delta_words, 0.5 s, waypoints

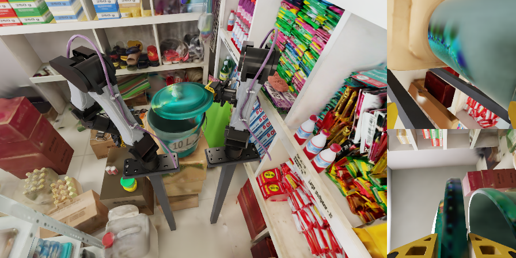R 65 520 683, -88 11 47, 8 99 -9, 21. L -261 639 521, 61 74 29, 66 -67 34, 93. Camera 638, 0 76 65, 100 0 0

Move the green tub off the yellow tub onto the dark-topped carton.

R left 1 up 43 away 86 tipaway 2 cw 8 tipleft 2 close 21 L left 52 down 26 near 11 tipnear 6 ccw 11 tipleft 12
